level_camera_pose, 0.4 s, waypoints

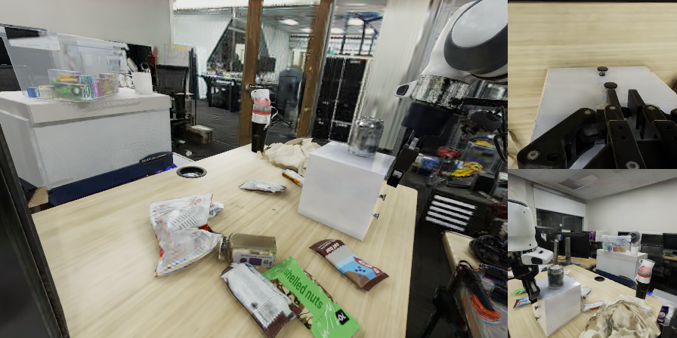R 336 202 498, -17 98 -4, -55 -13 -82, 16. Camera 334, 4 39 92, 99 -10 0
R584550374483598496445487418016

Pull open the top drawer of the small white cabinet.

R594550367483598496445487418000
